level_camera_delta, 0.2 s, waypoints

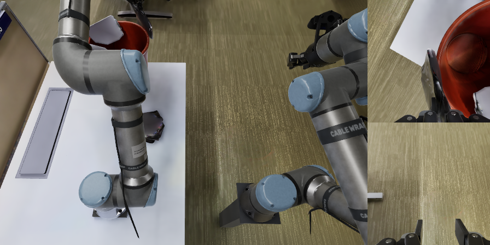R 391 566 530, 2 88 47, 100 -1 -4, 44. L -183 600 888, 1 100 5, -87 3 -50, 9. Camera 1763, 1 88 48, 100 -1 0

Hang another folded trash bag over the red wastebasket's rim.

R500500500500500500501 L481508486498500500491
